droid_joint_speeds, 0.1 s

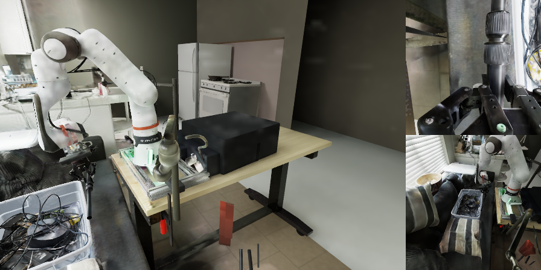R joints -8 40 -18 -143 52 157 22, 262 -181 -114, -20 22 -95, 97 -10 -22, 24. Camera 296 986 496, -50 -80 -33, -85 53 0

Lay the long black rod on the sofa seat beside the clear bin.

[-0.09, 0.15, 0.01, 0.04, 0.00, 0.05, -0.13, 1.00]
